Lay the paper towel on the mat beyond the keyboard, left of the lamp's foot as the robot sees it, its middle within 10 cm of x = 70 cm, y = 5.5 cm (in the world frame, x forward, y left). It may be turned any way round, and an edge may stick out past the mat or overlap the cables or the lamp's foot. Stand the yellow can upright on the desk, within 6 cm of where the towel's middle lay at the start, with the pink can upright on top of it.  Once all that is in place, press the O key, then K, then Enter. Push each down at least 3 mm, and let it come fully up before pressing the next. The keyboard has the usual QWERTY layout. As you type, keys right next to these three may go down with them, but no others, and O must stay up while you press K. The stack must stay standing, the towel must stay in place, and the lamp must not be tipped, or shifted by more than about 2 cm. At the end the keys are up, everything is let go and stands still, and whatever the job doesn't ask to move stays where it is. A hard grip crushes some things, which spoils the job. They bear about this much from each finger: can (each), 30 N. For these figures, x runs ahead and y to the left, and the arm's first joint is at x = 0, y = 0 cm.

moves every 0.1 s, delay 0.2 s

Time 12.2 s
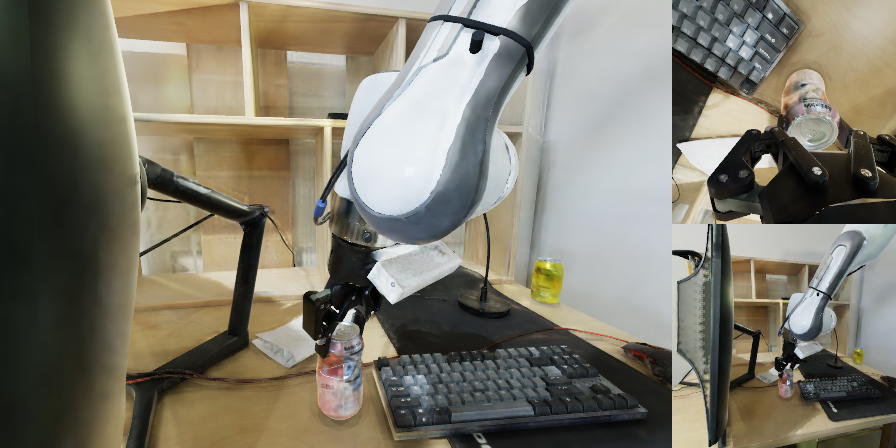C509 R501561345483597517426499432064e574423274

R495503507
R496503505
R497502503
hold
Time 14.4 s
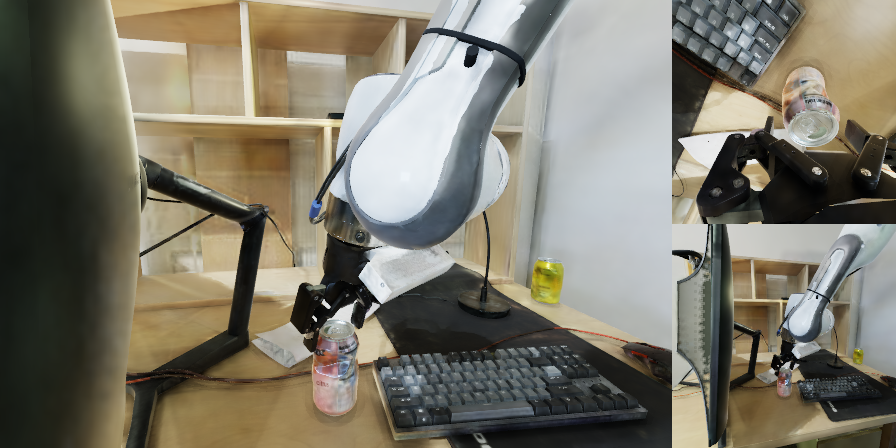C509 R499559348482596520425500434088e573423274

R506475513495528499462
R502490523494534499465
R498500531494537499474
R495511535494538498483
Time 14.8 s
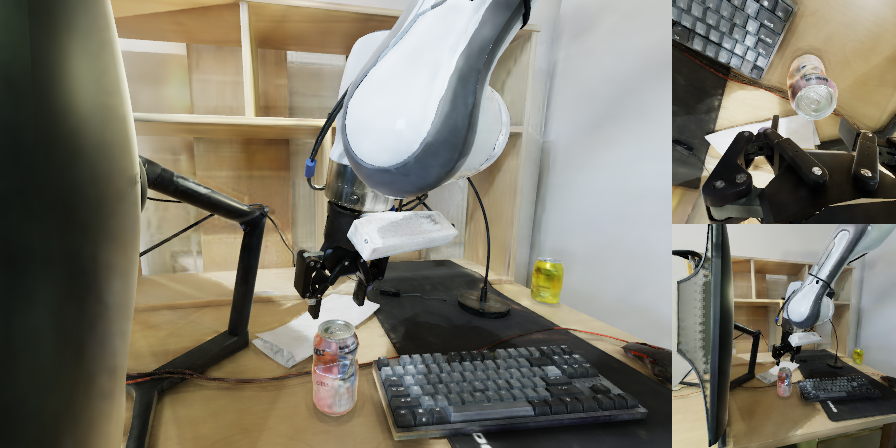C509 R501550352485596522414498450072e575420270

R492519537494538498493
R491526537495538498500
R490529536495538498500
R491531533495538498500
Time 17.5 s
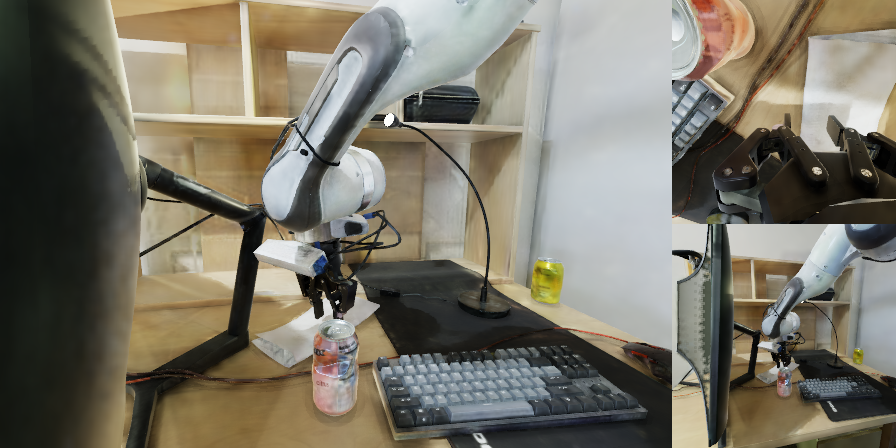C509 R497570381510599511425500567050e553450289

R518526526
R513527522
R504524515500497502500
R498522510501497502500
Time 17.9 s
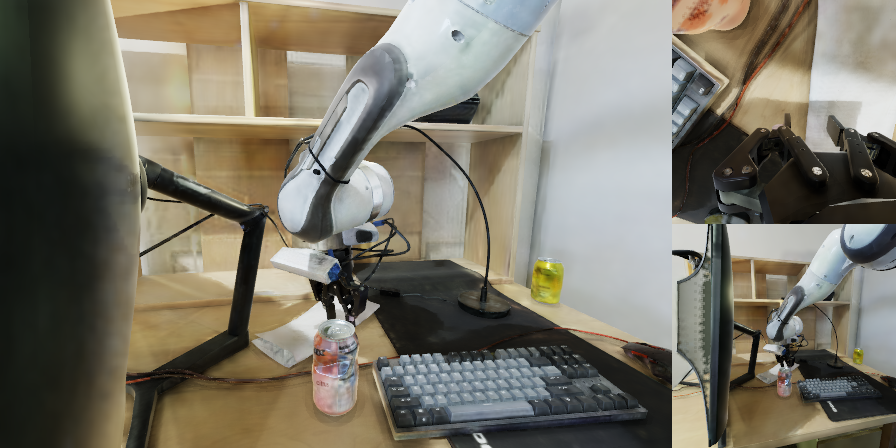C509 R504576387511599510426502568050e553454292

R495515508501497503500
R495509507501497503500
R495504506501497503460
R496503506501498503460
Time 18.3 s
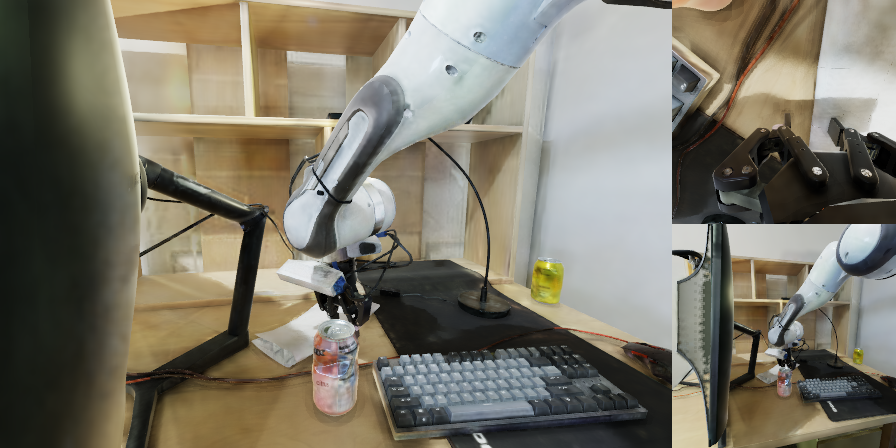C509 R506582389512599509426503567050e553458294

R497504505501498503460
R498505504500498502462
R500505503500498502471
R500505501500499502480
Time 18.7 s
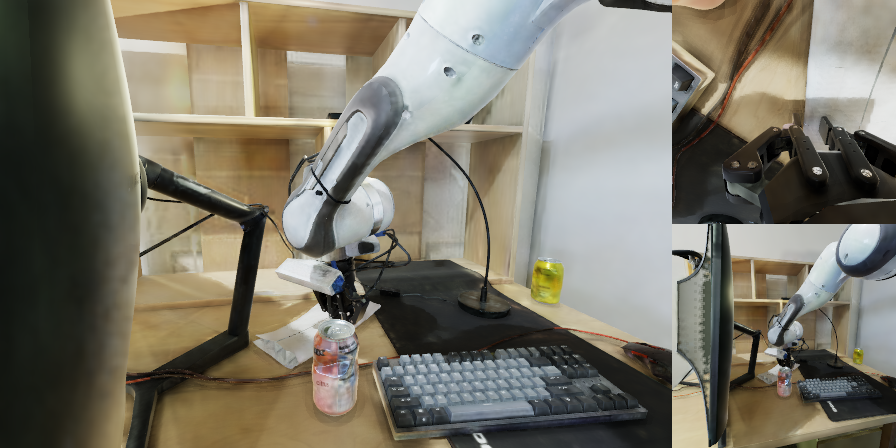C509 R505581390511599510426501567025e553459295

R499504501500499502489
R499503500500500501491
R499494500500500501491
R500486500500500500491
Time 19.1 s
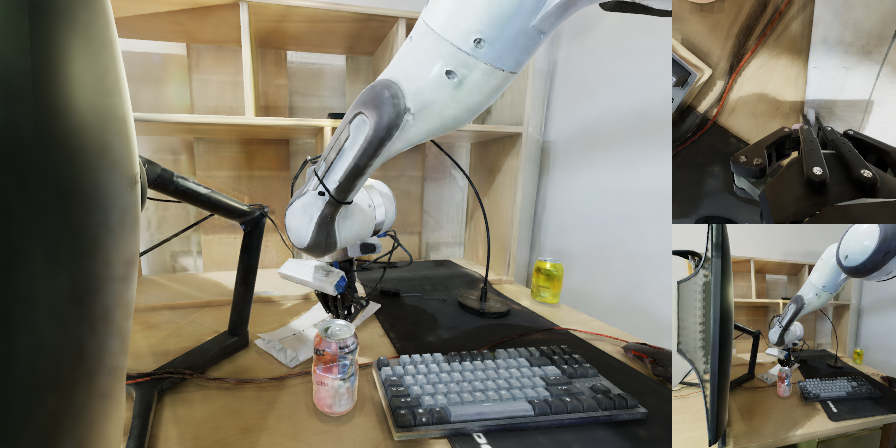C509 R505582391510599510425501566009e554459295

R502470500
R505455500
R511439501
R519428499
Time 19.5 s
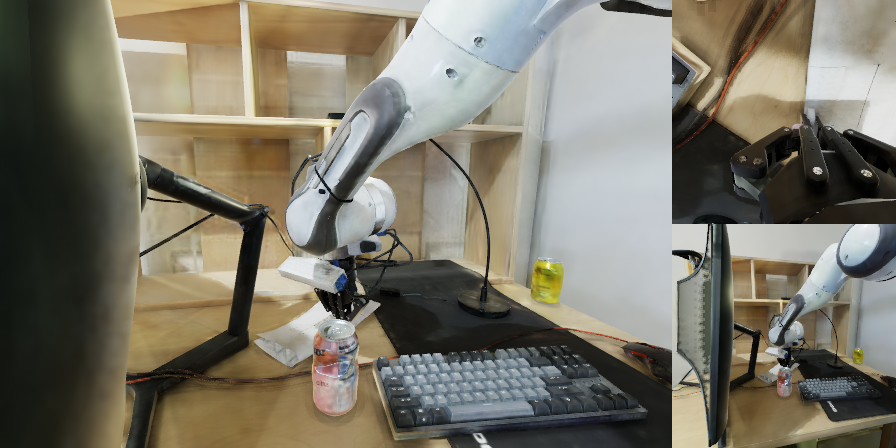C509 R504580392509599511425500566009e554458295

R524430496
R526437493
R522457489498500498491
R517474486498500498491
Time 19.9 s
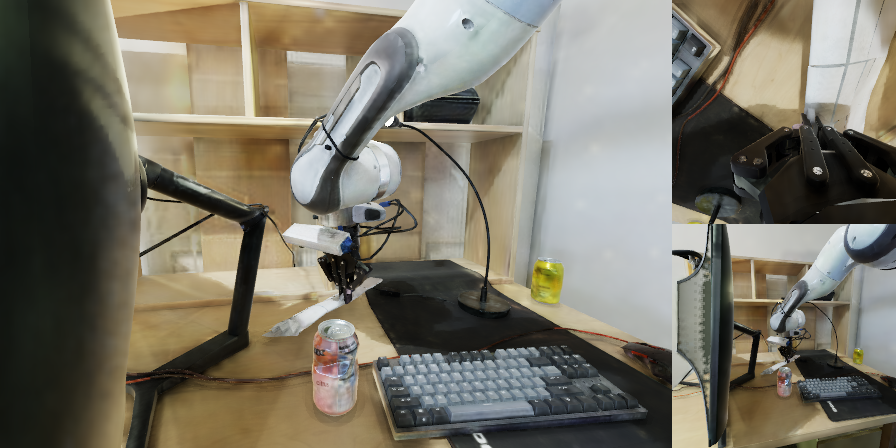C509 R506564396507599512424497565009e557452294

R513487484498501497491
R510492484497501497491
R509491485498501497491
R508490487498501497491
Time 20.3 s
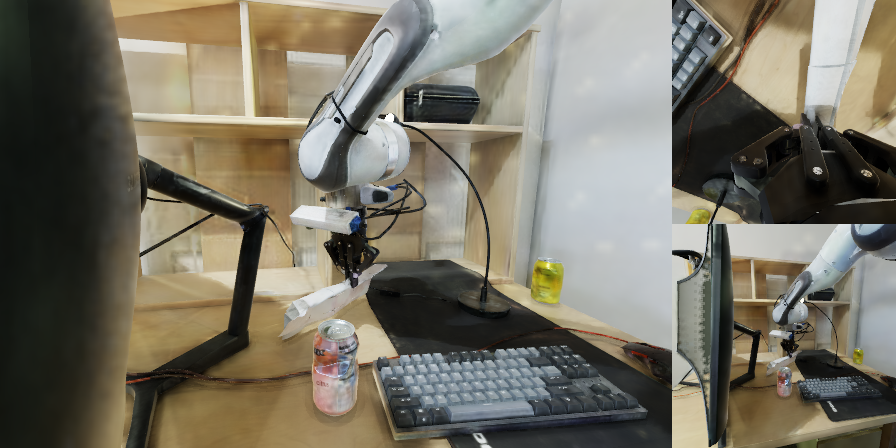C509 R509558397507599512424497565009e560447292

R507489488
R505490491
R504493495
R503498498
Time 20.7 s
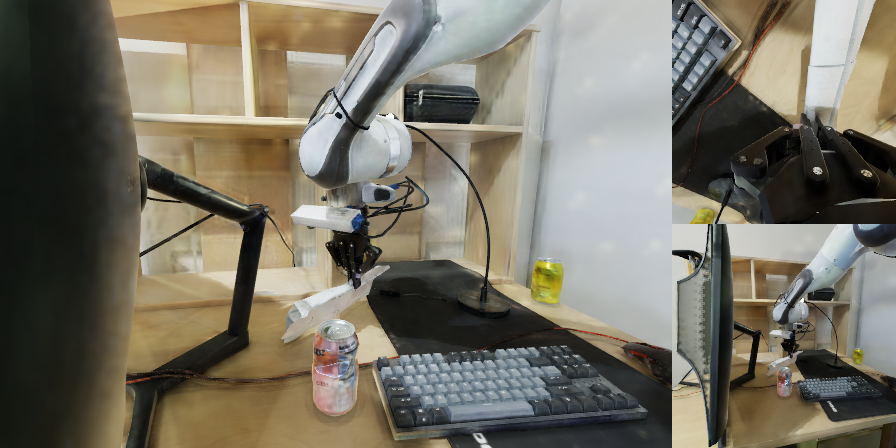C509 R510556394508599510424500565009e560445291

R502501501
R501503502
R500502503
R499502503
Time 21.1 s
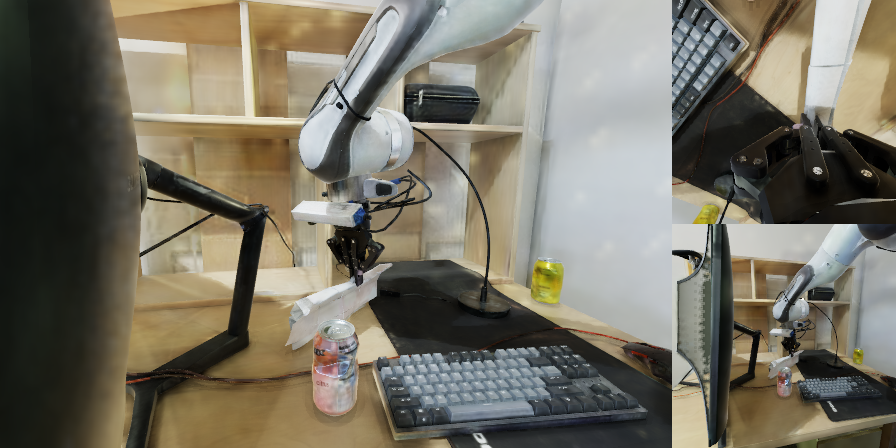C509 R511555392509599510424501565009e560443290

R498501503
R498501503
R498501503
R498501503
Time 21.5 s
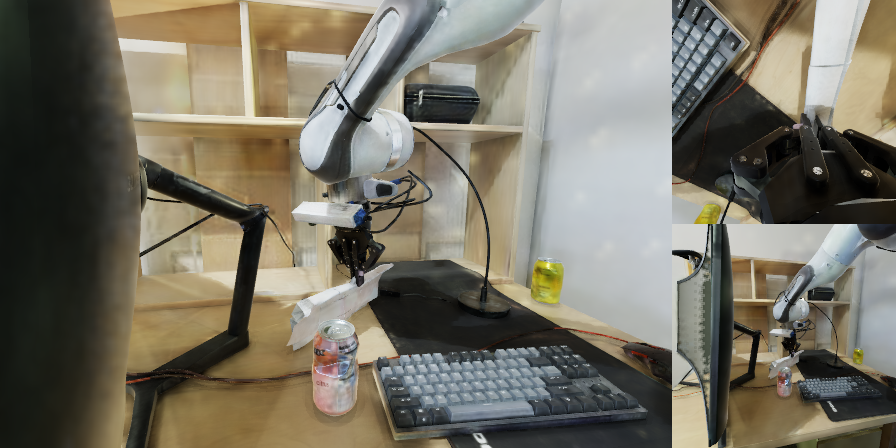C509 R512555392510599510425501566009e560443290

R498502503
R509502507501491501491
R519502512501482501491
R531502516500474501491
R539502516500469502491
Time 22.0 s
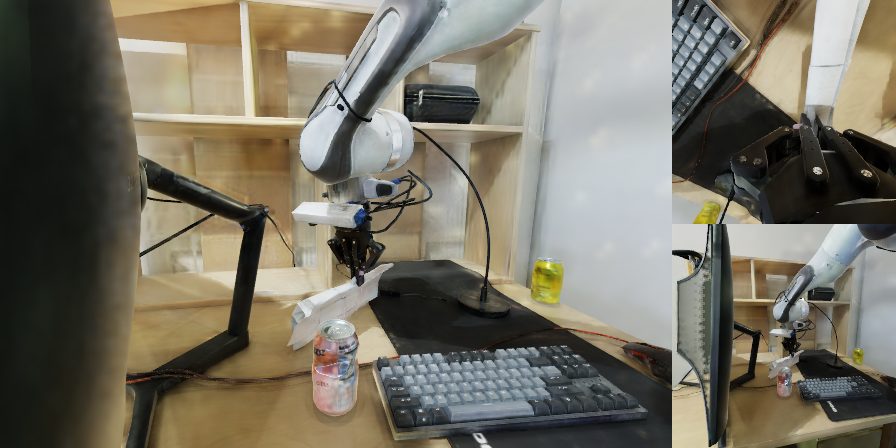C509 R512555393510599511423501564009e561443290

R541501515499466502491
R540499511499464503491
R539497509499464503491
R539496508499464503491
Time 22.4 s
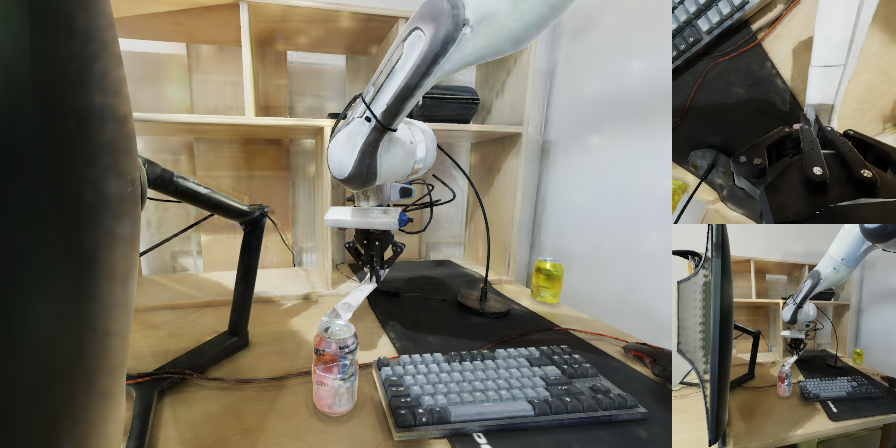C509 R524557400508599513409502540009e566443293

R539498506500466503491
R539500505500469503491
R543508503501478502491
R547515501501486502491
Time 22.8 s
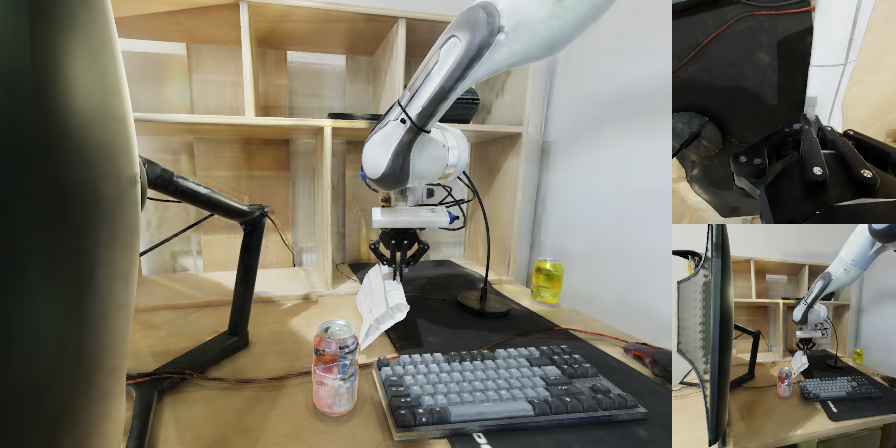C509 R537558404503599513400502509009e574441296

R546525499501491502491
R544532498501494503491
R535535498501495503491
R528536500501496503491
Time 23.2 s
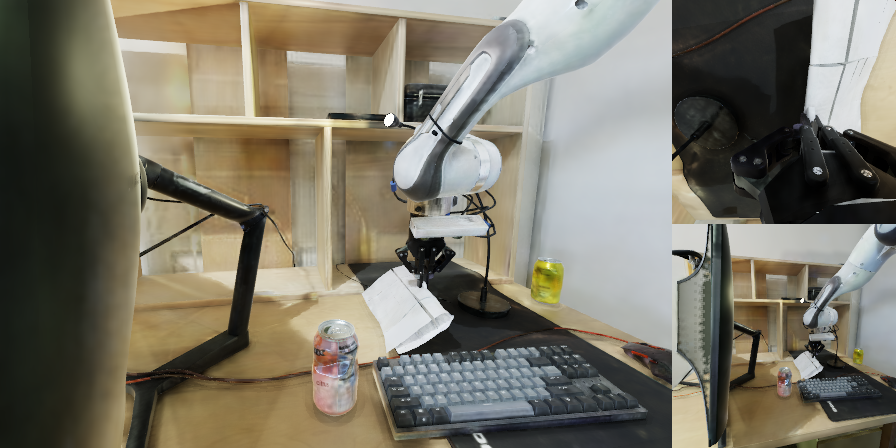C509 R552563406502599513400503497009e581441298

R519533501501497503491
R514530502501497503491
R511526503501497503491
R510523503502497503491
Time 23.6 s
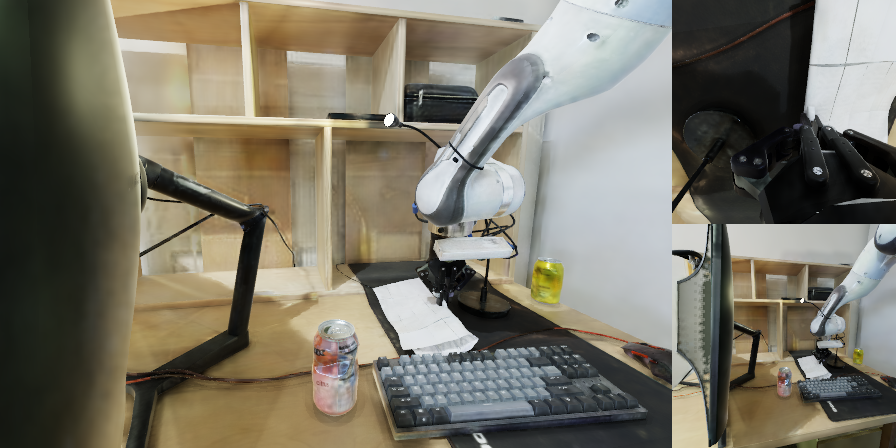C509 R562574405502599513400503496009e584444301

R506515504502497503491
R502508504502497503491
R499503504502497503491
R499501503501497503491
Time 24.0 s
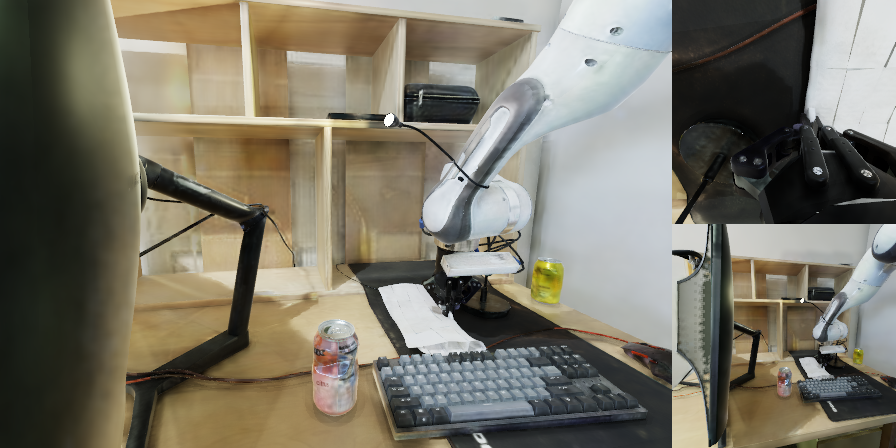C509 R566580405502599513400503496009e585447304

R499501503501497503491
R499501502501498503491
R499501502
hold
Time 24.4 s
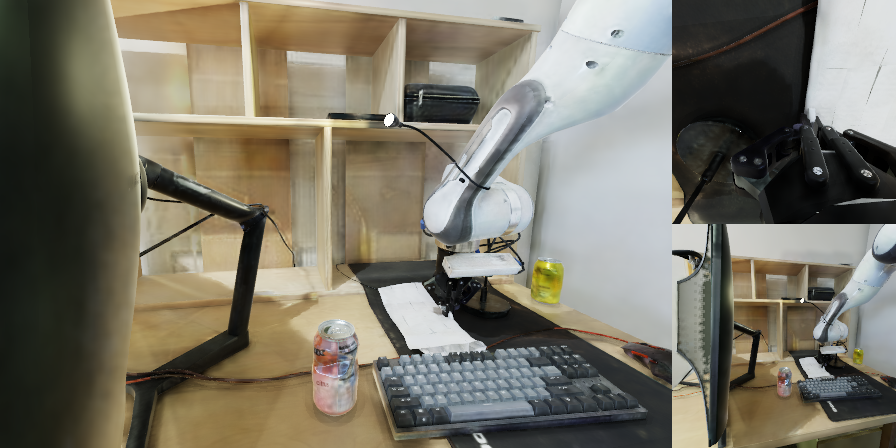C509 R566581406501599513400502494009e586448304

hold
R498500499
hold
hold
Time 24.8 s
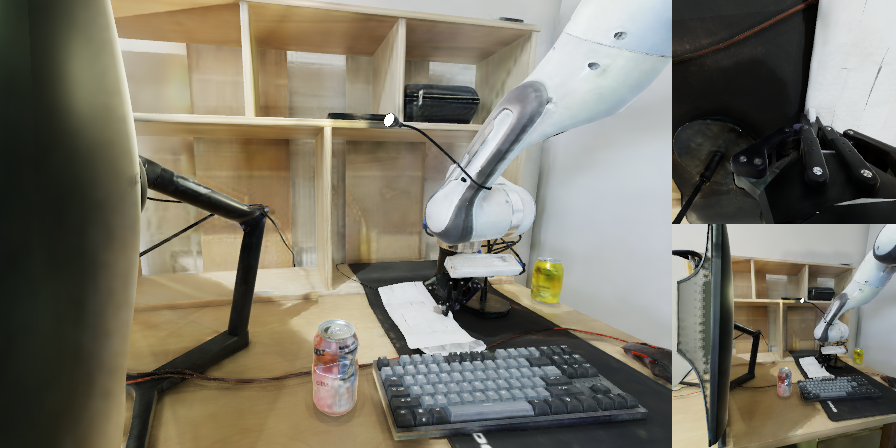C509 R566581406499599514400500493009e587448304

hold
hold
hold
R501500499500500500522
R501500499500500500522
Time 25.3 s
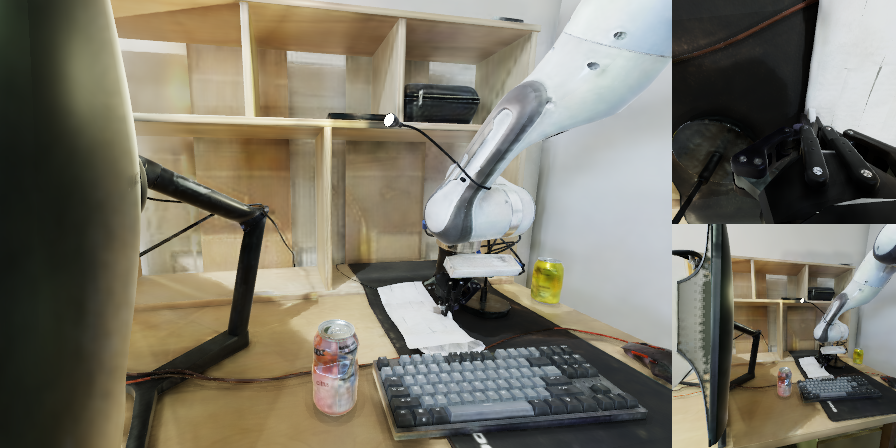C509 R565581406499599514400500493009e587448304

R501500499500500500522
R501499499500500500513
R501484499500501500505
R501468500501502500500
